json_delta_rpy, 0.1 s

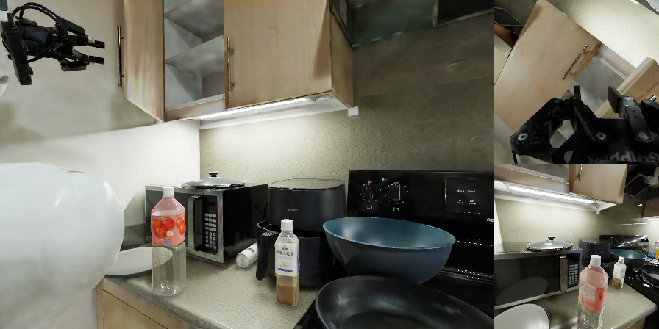R 325 389 630, 90 -44 3, 38 73 -57, 44. Camera -39 -291 316, 86 51 0, 51 -86 -1

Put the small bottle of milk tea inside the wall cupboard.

{"arm": {"position": {"x": 5.9, "y": -10.8, "z": -5.8}, "rotation": {"roll": -2.5, "pitch": 0.6, "yaw": -0.9}, "grip": 0.50}}
